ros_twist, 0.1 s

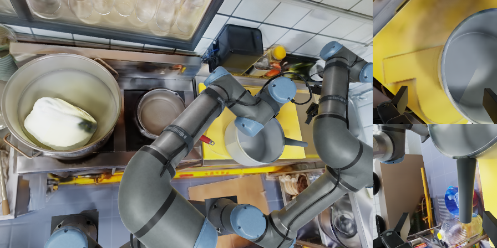R 353 -696 252, -77 31 -56, 54 -13 -83, 87. L 424 -368 260, 13 -29 -95, -79 -61 8, 88. Camera 147 190 1036, 26 -32 -91, -9 -95 31

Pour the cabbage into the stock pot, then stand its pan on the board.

finished: true
